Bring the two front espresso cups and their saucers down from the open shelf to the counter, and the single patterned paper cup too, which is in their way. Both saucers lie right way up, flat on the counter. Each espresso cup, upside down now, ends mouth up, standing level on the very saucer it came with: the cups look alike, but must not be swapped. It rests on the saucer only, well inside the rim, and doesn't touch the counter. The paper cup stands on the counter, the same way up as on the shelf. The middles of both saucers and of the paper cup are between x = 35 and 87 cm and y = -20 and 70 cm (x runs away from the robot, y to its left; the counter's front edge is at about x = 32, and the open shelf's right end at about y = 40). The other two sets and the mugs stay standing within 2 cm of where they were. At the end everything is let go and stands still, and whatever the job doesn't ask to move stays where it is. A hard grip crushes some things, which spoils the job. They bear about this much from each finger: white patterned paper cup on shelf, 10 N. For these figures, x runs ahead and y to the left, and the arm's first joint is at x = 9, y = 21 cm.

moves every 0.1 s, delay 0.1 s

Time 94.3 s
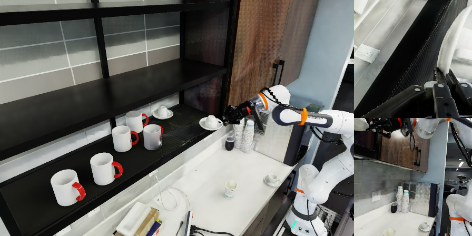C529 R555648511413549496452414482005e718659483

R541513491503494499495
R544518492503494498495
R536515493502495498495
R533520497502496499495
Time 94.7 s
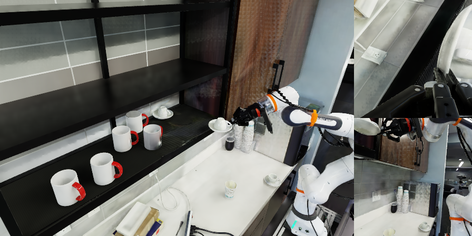C529 R566651511413550494452414480005e728664482

R530525501503497499495
R530532504503497499495
R524526503503497499495
R523526507503498500495
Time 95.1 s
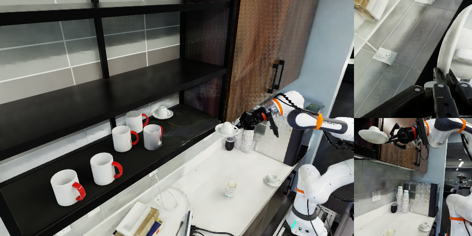C529 R575659513414551494451415480005e736670481

R522527511503498501495
R522530516503499501495
R517523513504499501495
R517522517504499501495
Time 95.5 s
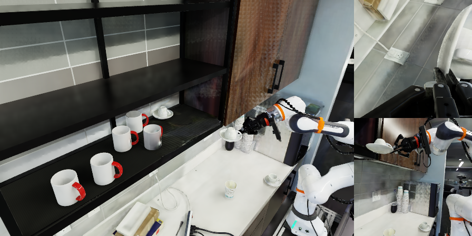C529 R582669517414551493451415481005e742675481

R517521521504500501495
R518524527504500501495
R515518523505500501495
R515518526505500501495
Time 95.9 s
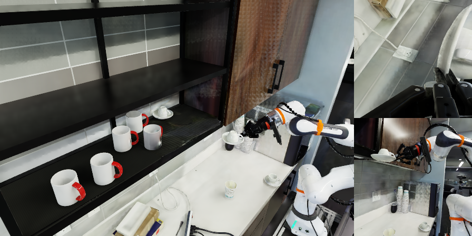C529 R586678523414551492451415482005e746679481

R515518529505500501495
R516521534505500501495
R514516529505500500495
R514516530506500500495
